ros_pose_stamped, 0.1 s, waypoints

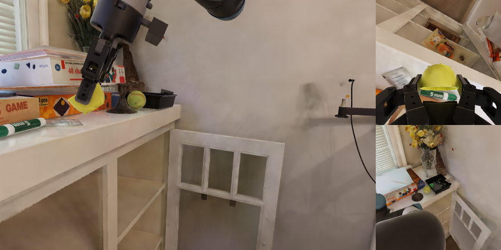R 624 -94 74, 35 7 -93, -21 98 0, 53. Camera 458 325 103, -2 -98 -18, -100 1 6
pose: {position: {x: 0.6239, y: -0.0940, z: 0.0738}, orientation: {x: -0.104, y: 0.978, z: 0.017, w: 0.180}}
gripper: {position: 0.0529}

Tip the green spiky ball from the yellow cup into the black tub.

pose: {position: {x: 0.6193, y: -0.0768, z: 0.0737}, orientation: {x: -0.091, y: 0.978, z: 0.016, w: 0.186}}
gripper: {position: 0.0128}
